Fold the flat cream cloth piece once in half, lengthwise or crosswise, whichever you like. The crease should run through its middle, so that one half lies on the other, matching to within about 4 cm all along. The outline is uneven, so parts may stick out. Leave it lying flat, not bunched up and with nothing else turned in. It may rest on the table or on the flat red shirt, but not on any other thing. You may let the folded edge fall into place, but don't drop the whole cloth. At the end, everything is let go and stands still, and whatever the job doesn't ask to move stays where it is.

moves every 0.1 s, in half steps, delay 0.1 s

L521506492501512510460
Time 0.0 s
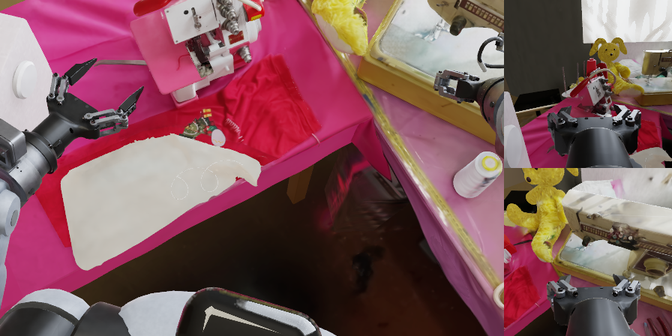C571 R587720363508581558599502484090e628640244 L453721369552527581584500446090e393729224

L539514484500524521460
L547520482500530527460e412428542
L545522483500530527466e411418551
L544526481500530527478
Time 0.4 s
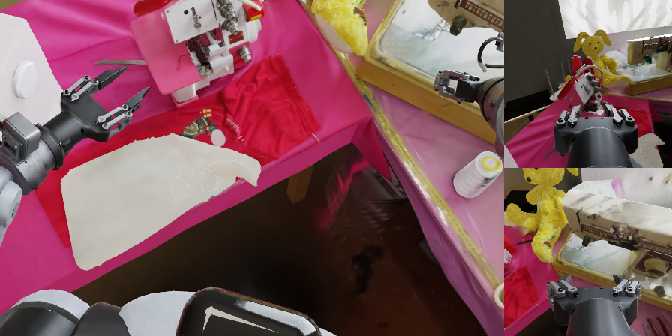C571 R587720363508581558599502484090e628640244 L461723366560534572574511433043e383721230

L543524481499528525489
L541524484499528525500e441426569
L539524484500530527500e441416577
L537526485500530527500
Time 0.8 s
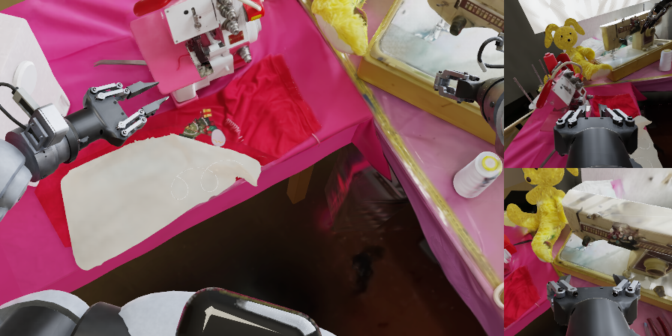C571 R587720363508581558599502484090e628640244 L470727363566546559555523420027e370707243

L535524486500530527500
L535524486501528527500
L534524488501528527500e478418590
L533526486499530525500e484410596
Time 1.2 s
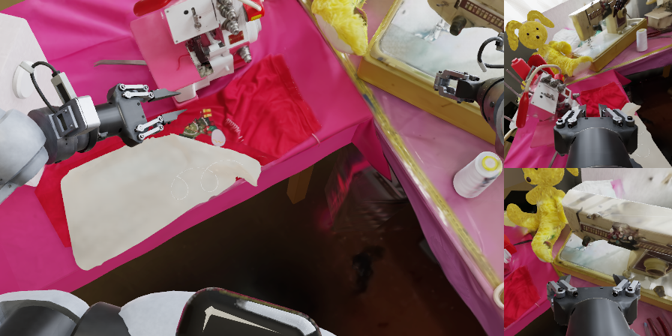C571 R587720363508581558599502484090e628640244 L478732359567558545532532411027e363693260

L530526487500530527500
L528528488500528527500
L530528487500530527500
L528528488499530525500
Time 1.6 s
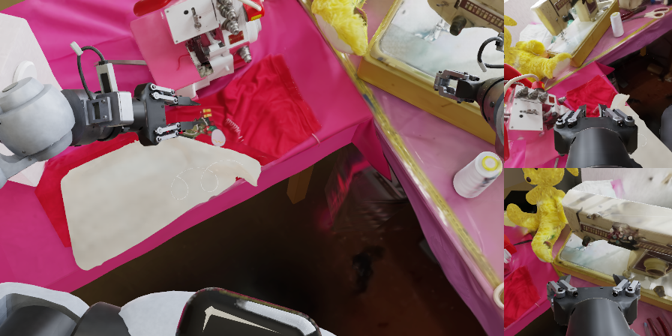C571 R587720363508581558599502484090e628640244 L484737356563571531506536407027e363675280

L524528491501528527500
L522532491501528527500
L524532489500530527500
L520532490500530527500
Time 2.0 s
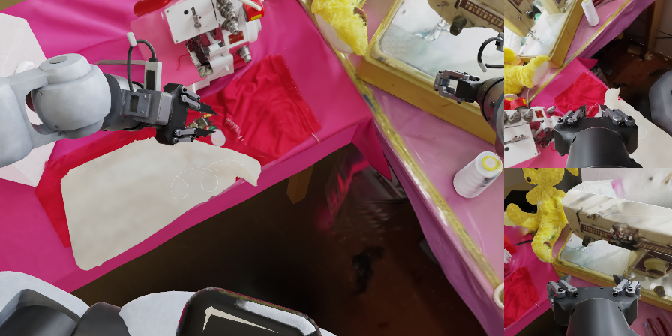C571 R587720363508581558599502484090e628640244 L490743354554582520480535409027e371658298

L521530492499528525500
L519532494499528525500
L519532494501530527500
L517532495501530527500
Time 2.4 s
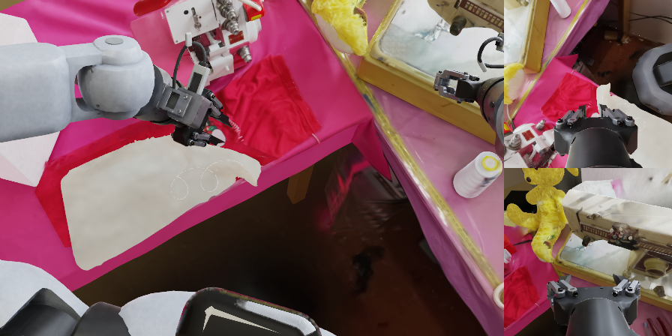C571 R587720363508581558599502484090e628640244 L494750351542591509456529415027e385644314

L517532495500528527500e594450560
L510520499501516516500e562466534
L506518500501514512500
L505522496500518515500
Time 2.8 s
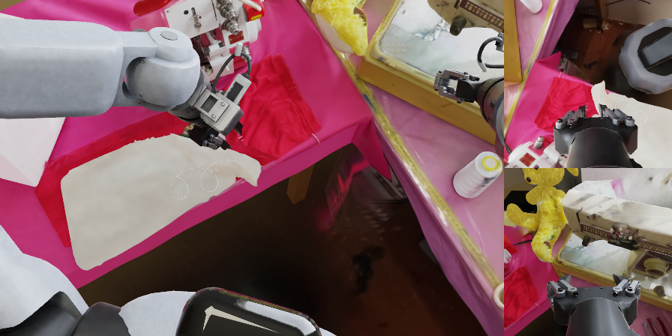C571 R587720363508581558599502484090e628640244 L497755350529596504439522424027e400636324

L508522498501518516500
L506512500501510510500
L504510501500508508500
L504512499498510509500
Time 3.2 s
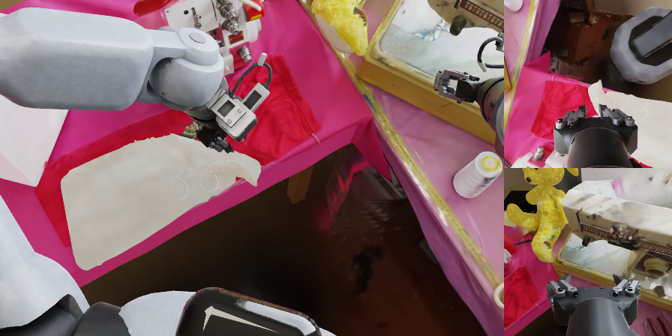C571 R587720363508581558599502484090e628640244 L498758349520598502430516430027e409633329

L504514499499512511500
L504514501501512510500
L506514500501512510500
L504510499500506506500
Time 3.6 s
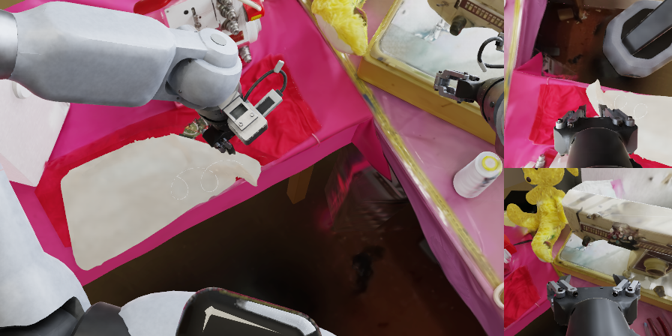C571 R587720363508581558599502484090e628640244 L498761349514599500424511436027e416632331

hold
hold
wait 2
L512522497500508506500
L521542492501514512500
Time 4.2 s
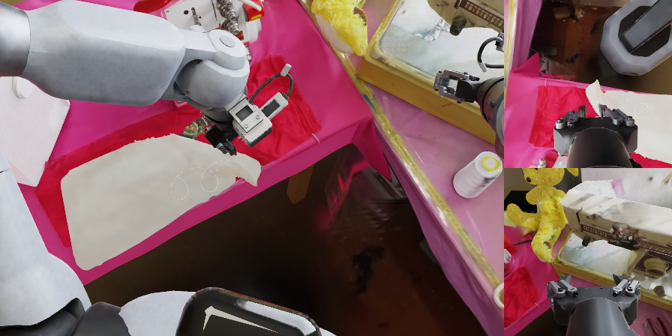C571 R587720363508581558599502484090e628640244 L499762349511599500422509438027e420632333

L516534491500512508500
L512530497500508506500
L509532502500508508500
L510534497500510508500
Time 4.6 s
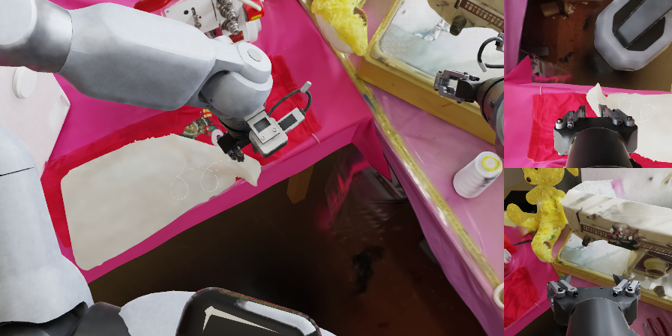C571 R587720363508581558599502484090e628640244 L502769347505600500417504444027e429634337

L506528498500508506500
L502516499
L498514501
L498514501
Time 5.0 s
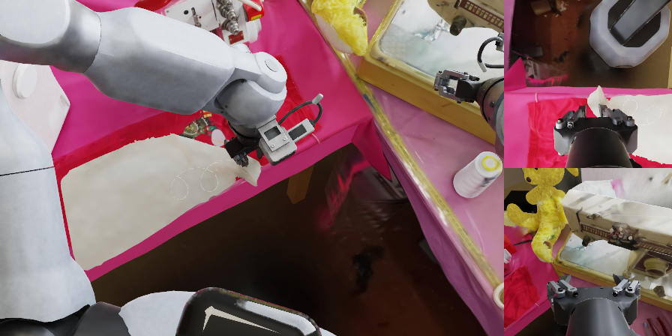C571 R587720363508581558599502484090e628640244 L503774347501600500415501448027e435637339

L499516498
L500510500
L501510502500500500487
L501510502500500500487
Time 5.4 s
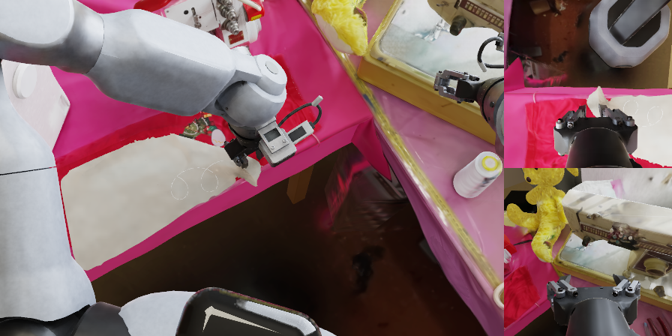C571 R587720363508581558599502484090e628640244 L503775347501600499415500448025e436638340

L501508502502500499476
L501508502502500499482
L498506499500500500488
L496506499500500500488
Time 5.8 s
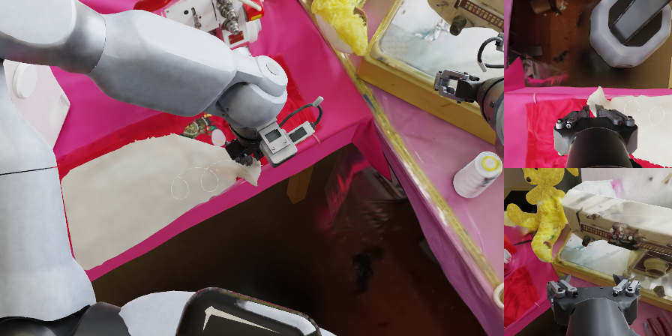C571 R587720363508581558599502484090e628640244 L503776347501600500415501448013e436638340

L496506499500500500488
L498500499
L498496499
L496496499
L496498499
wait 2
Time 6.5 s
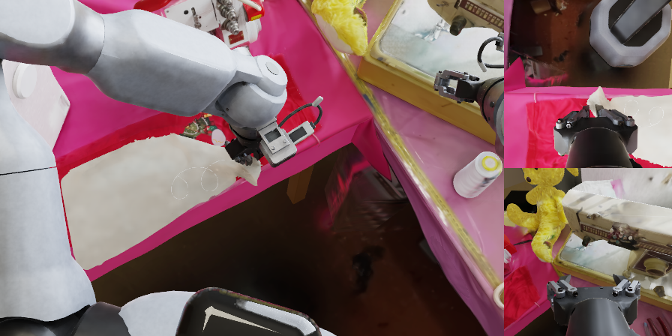C571 R587720363508581558599502484090e628640244 L503775347501600500415501448013e434637339

hold
L498480499506500486507
L496462499514500471500
L492446494519500463500
L490440486517500464500
L487438483517500464500
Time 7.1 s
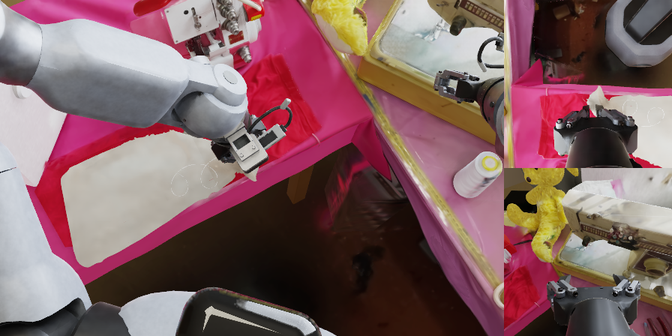C571 R587720363508581558599502484090e628640244 L502767348521597510417523449013e417636333

L485438484517500464500
L479442479517502464500
L477442479519500463500
L472446475517500464500
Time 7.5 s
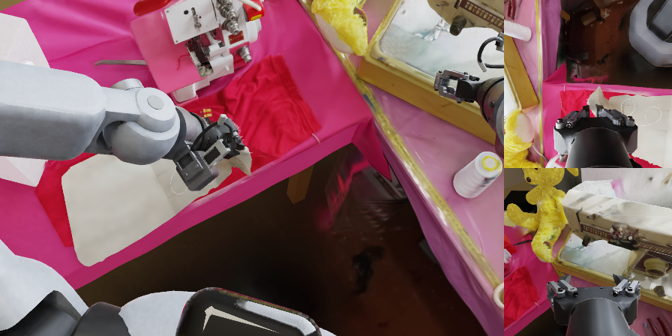C571 R587720363508581558599502484090e628640244 L499755346545586523426550455013e390641316

L471448473516500462500
L468450476516498462500
L467452474516498460500
L462444484521496457500e510798189
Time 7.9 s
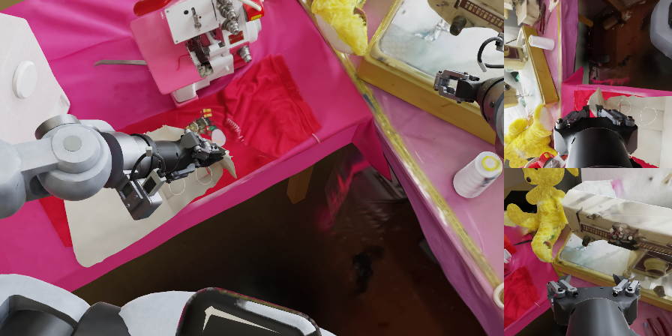C571 R587720363508581558599502484090e628640244 L493746341564571529439570462013e366670282

L436450487523492456500e555690199
L420464484521490458500e572590240
L426474482517492464500
L431480478515494466500
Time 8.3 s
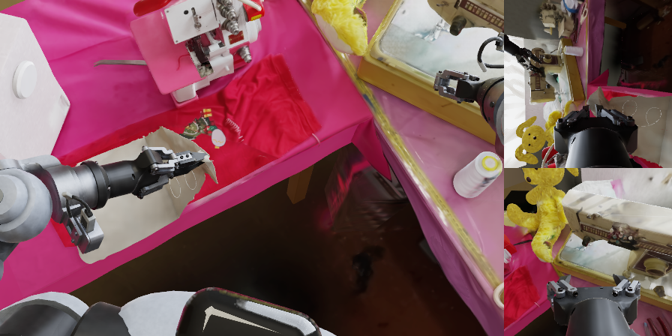C571 R587720363508581558599502484090e628640244 L485736336582543538464590475013e372706232

L429484477515496466500
L426492476513496467500e507434438
L424500476514496469500e458384483
L444510471508500479500e459402502
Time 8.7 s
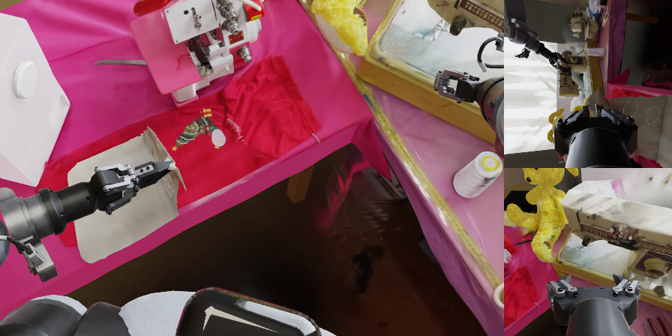C571 R587720363508581558599502484090e628640244 L473730331588517544488598487013e381703213

L441520467507498479500e474434503
L436522466508498479500
L435528469507498479500
L436530475505498482500e486488517
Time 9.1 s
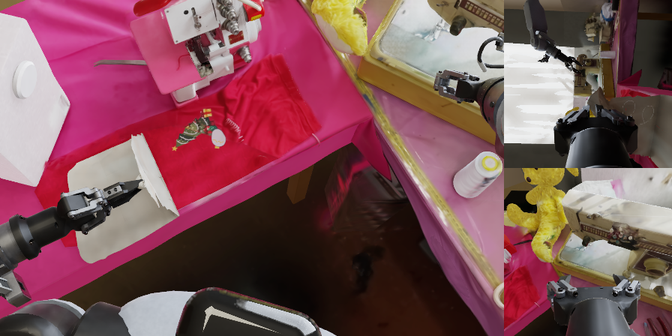C571 R587720363508581558599502484090e628640244 L461732324590499544504600494013e376691213

L438536474506500484500e479488529
L442540473505500488500
L462530484502498493500
L472524489503498495500e474480539
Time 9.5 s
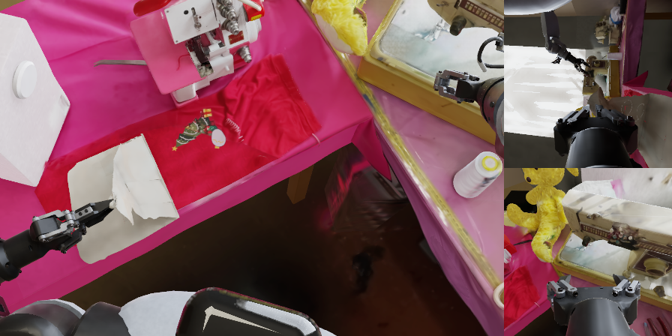C571 R587720363508581558599502484090e628640244 L451737319589487543515599499013e374690216

L474522489e465470552
L475530486499502498500
L480522489
L484516494501500498500e479484542
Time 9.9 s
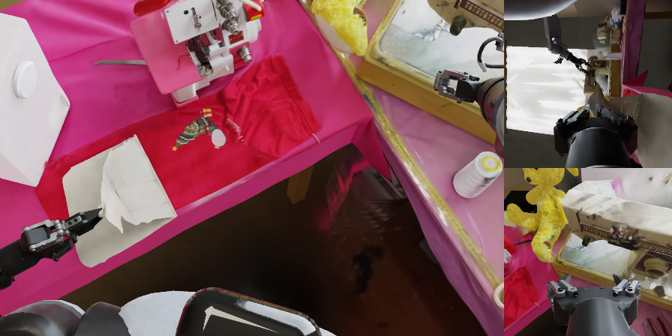C571 R587720363508581558599502484090e628640244 L446741316589484543518598500013e370687223

L486512496e475478549
L489516491499500498500
L487514491
L488512495e492496523
